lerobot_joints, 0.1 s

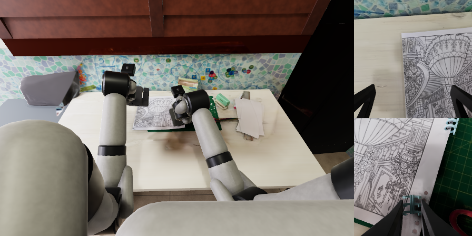R joints 5 -17 -27 -106 -18 80 0, 558 45 30, 54 18 -82, 33 -94 2, 22. L joints -4 5 3 -125 -13 85 -22, 596 223 105, 67 -5 -74, -8 -100 0, 89. Torso joints 547. Base. Camera 62 60 542, 70 0 -71, -1 -100 -1
{"right_j1.pos": 4.6, "right_j2.pos": -17.3, "right_j3.pos": -27.1, "right_j4.pos": -106.4, "right_j5.pos": -17.8, "right_j6.pos": 79.6, "right_j7.pos": 0.3, "right_grip.pos": 24, "left_j1.pos": -3.5, "left_j2.pos": 5.4, "left_j3.pos": 3.0, "left_j4.pos": -125.3, "left_j5.pos": -12.8, "left_j6.pos": 84.7, "left_j7.pos": -22.2, "left_grip.pos": 99, "t1.pos": 547.2, "forward.pos": 0.0, "left.pos": 0.0, "turn_left.pos": 0.0}

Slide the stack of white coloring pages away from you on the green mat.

{"right_j1.pos": 4.9, "right_j2.pos": -17.3, "right_j3.pos": -27.1, "right_j4.pos": -105.6, "right_j5.pos": -17.8, "right_j6.pos": 78.4, "right_j7.pos": 0.3, "right_grip.pos": 19, "left_j1.pos": -3.5, "left_j2.pos": 5.4, "left_j3.pos": 3.0, "left_j4.pos": -125.3, "left_j5.pos": -12.8, "left_j6.pos": 84.7, "left_j7.pos": -22.2, "left_grip.pos": 100, "t1.pos": 547.2, "forward.pos": 0.0, "left.pos": 0.0, "turn_left.pos": 0.0}
